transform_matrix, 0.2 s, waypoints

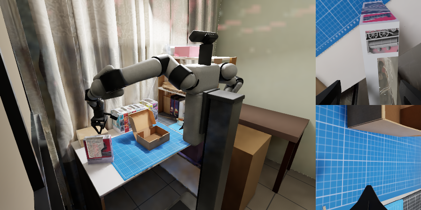R 250 -170 88, 63 45 -63, 70 0 71, 0. L 399 389 223, 1 2 -100, -78 63 0, 57. Camera -440 664 679, 71 -62 -34, -66 -76 0
right matrix: -0.321 0.704 0.633 0.250 0.893 0.003 0.449 -0.170 0.314 0.710 -0.630 0.088; gripper: 0.000
left matrix: -0.632 -0.775 0.014 0.399 -0.775 0.632 0.018 0.389 -0.023 0.000 -1.000 0.223; gripper: 0.057

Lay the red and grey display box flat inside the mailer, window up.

left matrix: -0.613 -0.790 0.002 0.405 -0.790 0.613 0.002 0.402 -0.003 0.000 -1.000 0.220; gripper: 0.067
